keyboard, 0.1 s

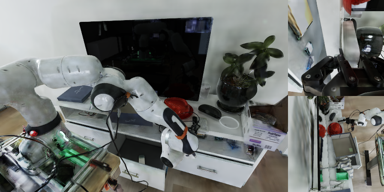R 295 679 632, 67 12 73, 8 -99 9, 27. Camera 1190, -4 55 84, 100 7 0

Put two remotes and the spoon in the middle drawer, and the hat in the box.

> a1 r2 s1 x27
